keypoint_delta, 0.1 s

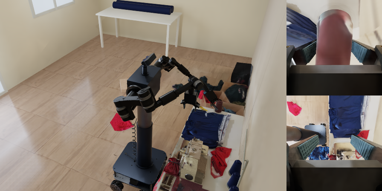R 383 1194 1517, 10 97 24, 92 0 -40, 82. L 796 1502 1925, 49 51 -71, 82 -1 57, 72. Camera 1574, 0 57 82, 100 0 0

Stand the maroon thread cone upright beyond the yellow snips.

R500500500496500502504500498 L500513500491500493509499506
